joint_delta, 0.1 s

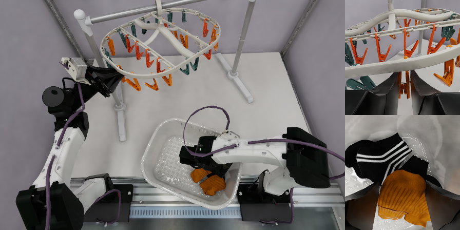R joints 73 90 55 -69 29 117, 114 -119 64, 38 -35 -86, -65 -76 2, 64. L joints 9 62 43 44 57 -19, 325 209 375, 63 -74 23, -76 -65 -4, 15. Camera -113 10 856, 49 4 -87, 0 -100 -4

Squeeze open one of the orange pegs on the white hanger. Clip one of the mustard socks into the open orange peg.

R555513608392587493483 L458467466449478516485
